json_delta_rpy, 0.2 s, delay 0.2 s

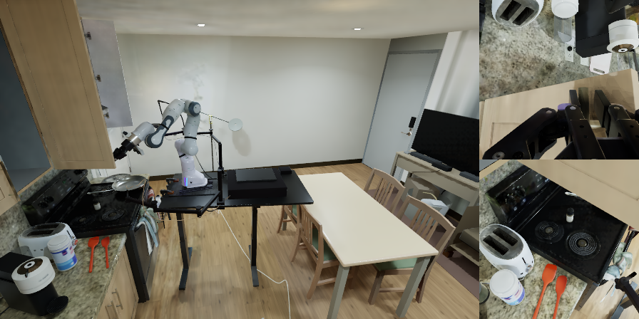R 415 374 614, 61 56 -56, -67 74 0, 23. Camera -328 1776 1212, -6 -91 -40, -100 6 0

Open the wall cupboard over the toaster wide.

{"arm": {"position": {"x": -10.1, "y": -16.7, "z": 10.7}, "rotation": {"roll": 0.0, "pitch": -0.4, "yaw": -0.1}, "grip": 0.37}}
